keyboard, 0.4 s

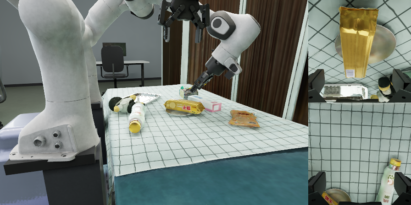R 83 -29 572, -3 100 -1, -97 -3 -23, 85. L 179 164 810, -53 79 31, -51 0 -86, 85. Camera 280, 0 26 96, 100 1 0

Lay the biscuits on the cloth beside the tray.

L> a20 f39 w15 i1 e3 j1
